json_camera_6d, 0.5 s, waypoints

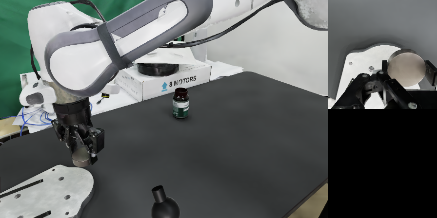R -201 119 561, 1 87 49, 90 21 -38, 55. Camera 471, 0 -87 -49
{"arm": {"position": [-0.201, 0.119, 0.561], "rotation": [0.435, -0.444, 0.783, 0.900, 0.209, -0.382], "gripper": 0.055}}

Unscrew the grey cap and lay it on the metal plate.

{"arm": {"position": [-0.224, 0.178, 0.567], "rotation": [0.457, -0.442, 0.772, 0.890, 0.222, -0.399], "gripper": 0.014}}
